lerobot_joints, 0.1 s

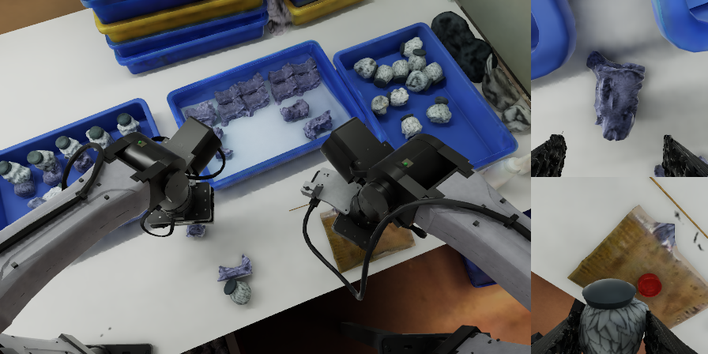R joints 35 91 73 -73 0 -23, 225 -153 124, -1 0 -100, 84 -54 0, 41. L joints -33 100 72 -63 0 -37, 258 143 76, -1 1 -100, 6 -100 -1, 61. Camera 103 2 702, 35 -1 -94, -2 -100 0
{"right_j1.pos": 34.8, "right_j2.pos": 90.7, "right_j3.pos": 73.4, "right_j4.pos": -72.6, "right_j5.pos": -0.1, "right_j6.pos": -23.2, "right_grip.pos": 43, "left_j1.pos": -33.3, "left_j2.pos": 100.2, "left_j3.pos": 72.4, "left_j4.pos": -62.7, "left_j5.pos": -0.1, "left_j6.pos": -37.0, "left_grip.pos": 65}

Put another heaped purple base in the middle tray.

{"right_j1.pos": 28.6, "right_j2.pos": 90.4, "right_j3.pos": 72.8, "right_j4.pos": -72.4, "right_j5.pos": 0.1, "right_j6.pos": -31.0, "right_grip.pos": 36, "left_j1.pos": -33.2, "left_j2.pos": 101.9, "left_j3.pos": 68.3, "left_j4.pos": -56.9, "left_j5.pos": -0.4, "left_j6.pos": -37.2, "left_grip.pos": 64}
